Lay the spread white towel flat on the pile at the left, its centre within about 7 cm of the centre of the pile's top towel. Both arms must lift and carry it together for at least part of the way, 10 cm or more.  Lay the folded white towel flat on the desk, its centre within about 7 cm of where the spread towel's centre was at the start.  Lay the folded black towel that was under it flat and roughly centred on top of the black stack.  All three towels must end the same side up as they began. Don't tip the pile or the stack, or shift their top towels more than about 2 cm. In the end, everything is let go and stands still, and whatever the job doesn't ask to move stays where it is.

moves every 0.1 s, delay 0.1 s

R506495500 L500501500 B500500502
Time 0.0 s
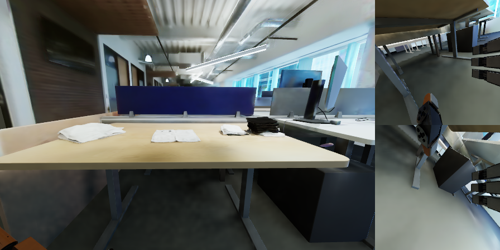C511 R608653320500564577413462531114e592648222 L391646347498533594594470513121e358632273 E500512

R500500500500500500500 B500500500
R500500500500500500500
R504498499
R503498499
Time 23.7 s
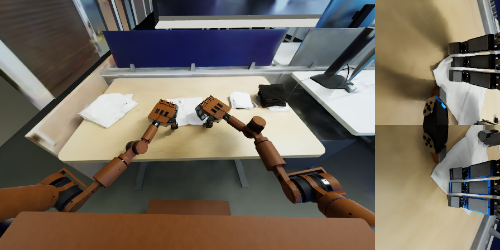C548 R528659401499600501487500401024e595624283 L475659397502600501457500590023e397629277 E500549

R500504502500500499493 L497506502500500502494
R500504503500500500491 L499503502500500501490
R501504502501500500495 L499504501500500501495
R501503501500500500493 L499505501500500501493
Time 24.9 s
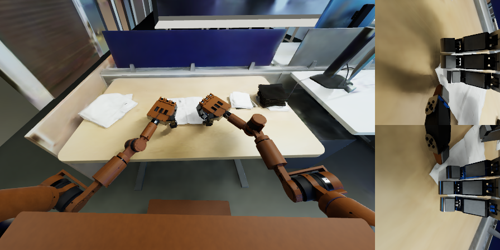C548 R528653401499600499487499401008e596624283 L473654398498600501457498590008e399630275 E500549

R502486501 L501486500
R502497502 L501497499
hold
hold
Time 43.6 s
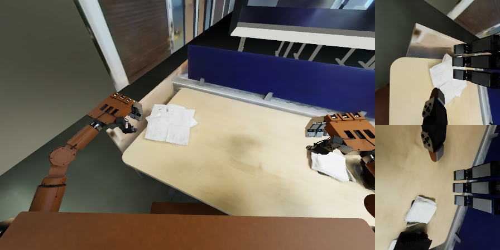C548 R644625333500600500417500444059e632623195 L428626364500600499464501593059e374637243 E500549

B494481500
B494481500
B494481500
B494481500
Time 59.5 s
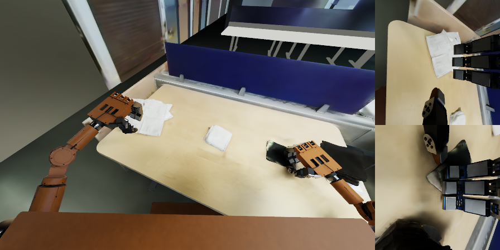C548 R650681334499600502446501416017e631632218 L428626364500600499464501593059e374637243 E500549

R500504500500500499492
R501502500
hold
R501498500
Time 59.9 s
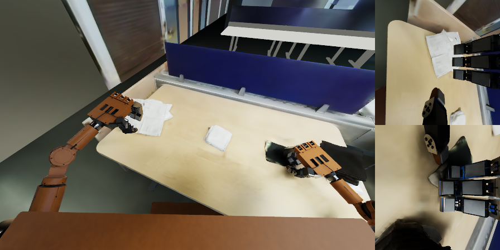C548 R649682334499600502446501416007e631632218 L428626364500600499464501593059e374637243 E500549

R501494500
R500485500
R500479500
R500476500
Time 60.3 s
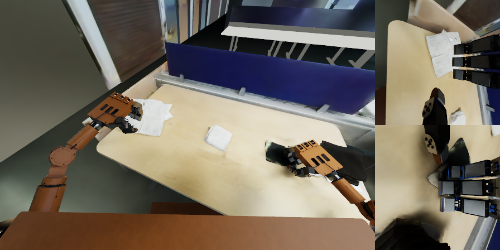C548 R649677334500600501446501416007e631631216 L428626364500600499464501593059e374637243 E500549

R500475499
R501485499
R501497500
hold
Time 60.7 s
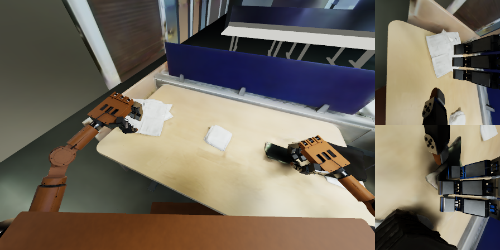C548 R649670334500600501446501416007e632630213 L428626364500600499464501593059e374637243 E500549

hold
hold
hold
R501489502500501498500
R502479505500501495500
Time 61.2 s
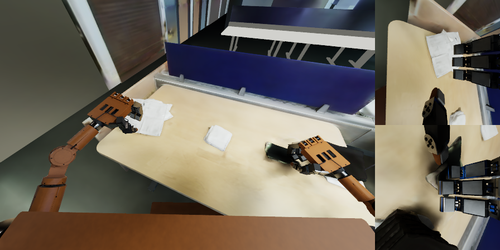C548 R649670334501600500445501416007e633629212 L428626364500600499464501593059e374637243 E500549

R502467508500500491500
R503459509500501489500
R503457511500501486500
R503457513499500482500
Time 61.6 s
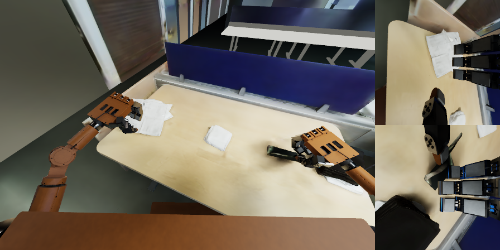C548 R650653338516599500446509417007e640624209 L428626364500600499464501593059e374637243 E500549

R503456514498500479500
R503456515497500476500e551461503
R508455515497500477500e550459512
R513453516499500479500
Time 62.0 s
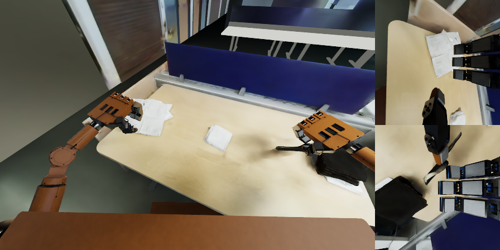C548 R650636343545589494451519415007e655613210 L428626364500600499464501593059e374637243 E500549

R521452516500501486500
R526452515501501492500
R527453514501501495500e524470519
R529455515501501495500e524467518
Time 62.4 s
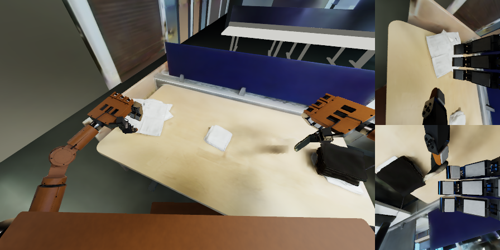C548 R661615349557582494452527416007e667602219 L428626364500600499464501593059e374637243 E500549

R534461517501501495500
R537466519501501496500
R539475520500502498500
R540482521
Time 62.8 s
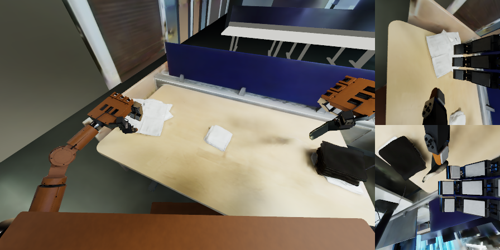C548 R677602357562578493452530417007e673594229 L428626364500600499464501593059e374637243 E500549

R542488523500501500500
R541493523500502501500
R541494523
R540494524501501500500
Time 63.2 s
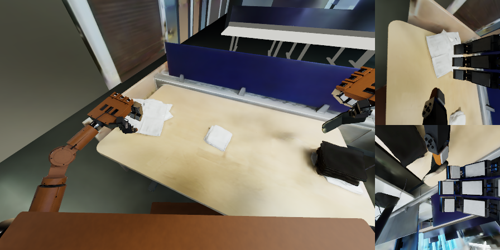C548 R696598366563577491450530419007e673594244 L428626364500600499464501593059e374637243 E500549

R532495519
R522496514
R510497507
R501498502
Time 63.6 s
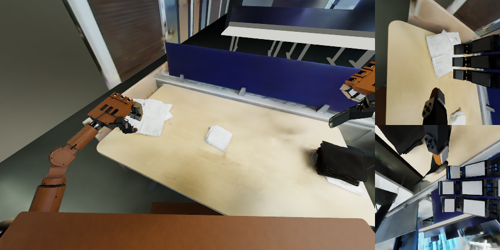C548 R707597372562578491450531419007e671593255 L428626364500600499464501593059e374637243 E500549

hold
hold
hold
E300463
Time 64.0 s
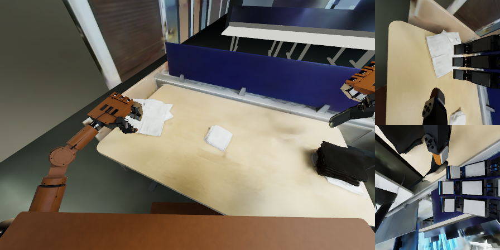C548 R707597372562578491450531419007e671593256 L428626364500600499464501593059e374637243 E491547

E300463
E346487
E416499
E478500
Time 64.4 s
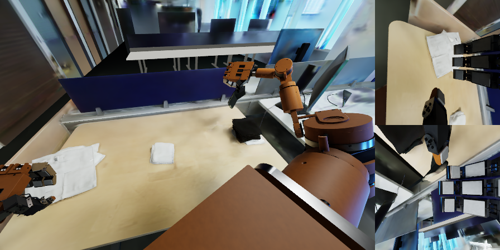C541 R571599474554578533513531406007e617595362 L362628289501600500412501548059e397639161 E463541

hold
hold
R501508497499501500500
R502515495
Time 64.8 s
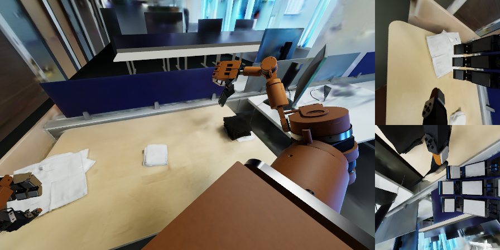C541 R570600474553578533513531406007e618596361 L361628289501600500412501548059e398639161 E460541

R506523489
R509527483
R514519475
R517510470
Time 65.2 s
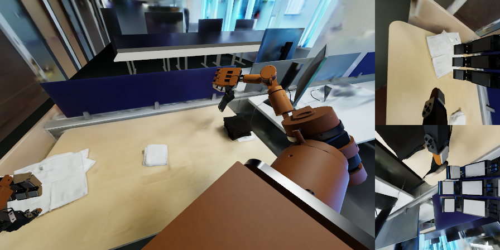C541 R573610466553578532513530405007e627597352 L361628289501600500412501548059e398639161 E460541

R519506468
R520506467
R522509468499500501500e532482463
R524511469499500503500e517504464
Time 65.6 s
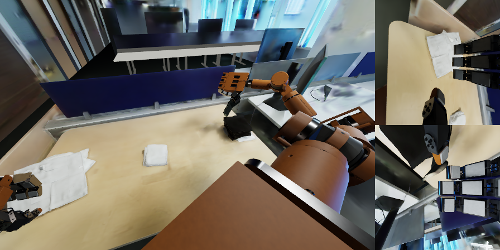C541 R581611453553578533513531406007e641593337 L361628289501600500412501548059e398639161 E460541

R525514469498500503500
R526516469498500503500
R526518472498501507500
R526522473497501511500
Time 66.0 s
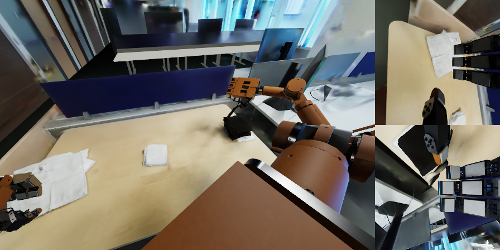C541 R591617440547582532511530405007e643600323 L361628289501600500412501548059e398639161 E460541

R525525476496500513500
R523527479496500513500
R520529483496500514500
R518530486496500516500
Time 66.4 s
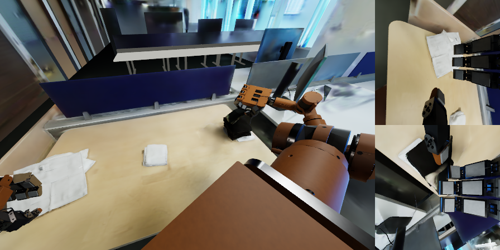C541 R601628431530591527506527404007e638610314 L361628289501600500412501548059e398639161 E460541

R514530489496500515500
R511528492497500514500
R508525494497500512500
R505522496497500510500
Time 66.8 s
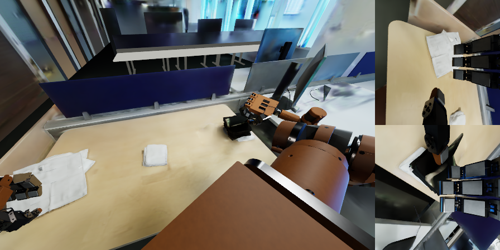C541 R606641427511597522500523403007e634616314 L361628289501600500412501548059e398639161 E460541

R504521498498500510500
R504522498498500510500
R503516498498500507500
R502511499499500505500
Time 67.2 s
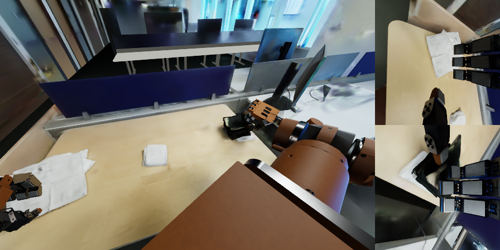C541 R608650426497598519497519402007e631617318 L361628289501600500412501548059e398639161 E460541

R501505500
hold
hold
hold
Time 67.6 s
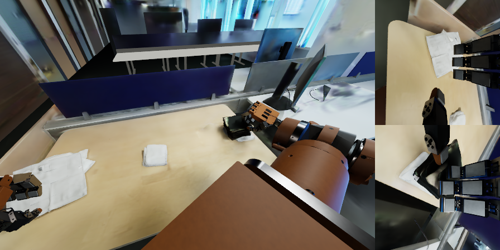C541 R608652426495598519496519402007e630617320 L361628289501600500412501548059e398639161 E460541

hold
R500500500500500500517
R500500500500500500517
hold
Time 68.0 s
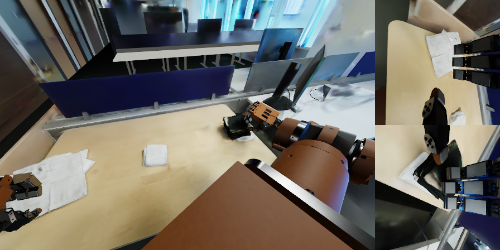C541 R608652426495598519497519402024e630617320 L361628289501600500412501548059e398639161 E460541

hold
hold
hold
R500497500500500500517
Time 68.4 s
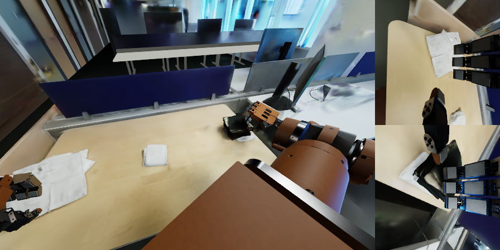C541 R608652426495598519497519402023e630617319 L361628289501600500412501548059e398639161 E460541

R500494500500500500517
R500486500500500500511
R500481500500500500508
R497464492500500500505
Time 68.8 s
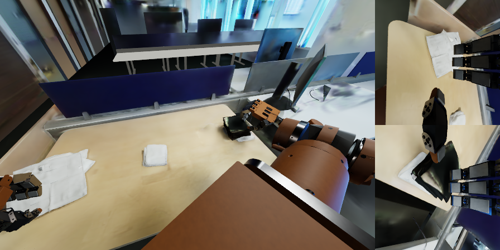C541 R608646426495598520497520402047e632617316 L361628289501600500412501548059e398639161 E460541

R494449484500500500505
R486460467
R479477453500501499505
R476486447499500500507
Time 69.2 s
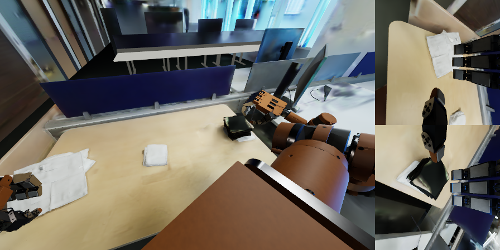C541 R602629413496598520497520402055e633617301 L361628289501600500412501548059e398639161 E460541

R475487446
R481489458
R487493470
R494496485
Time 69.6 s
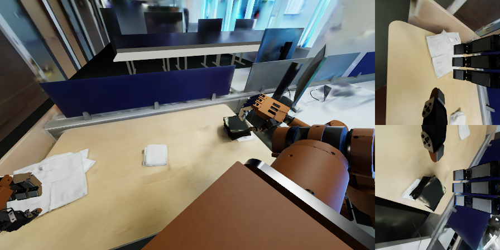C541 R593624395495598519497519402057e631619283 L361628289501600500412501548059e398639161 E460541

R499499496
hold
hold
hold
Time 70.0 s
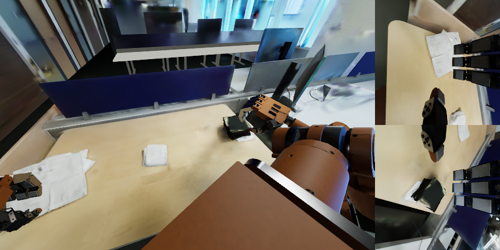C541 R592623394495598519497519402057e630619280 L361628289501600500412501548059e398639161 E460541

hold
hold
hold
hold
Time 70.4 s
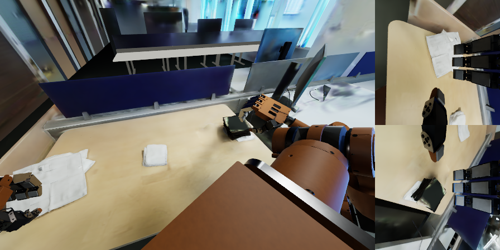C541 R592623394495598519497519402057e630619280 L361628289501600500412501548059e398639161 E460541

hold
hold
hold
hold
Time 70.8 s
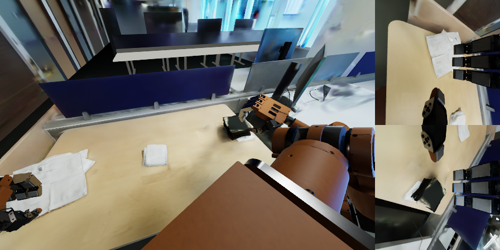C541 R592623394495598519497519402057e630619280 L361628289501600500412501548059e398639161 E460541

hold
hold
hold
hold
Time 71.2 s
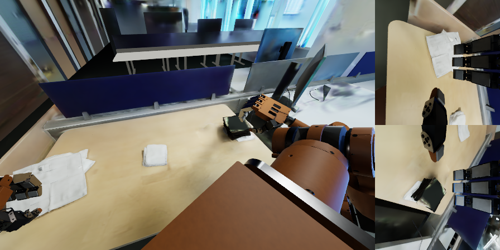C541 R592623394495598519497519402057e630619280 L361628289501600500412501548059e398639161 E460541

done
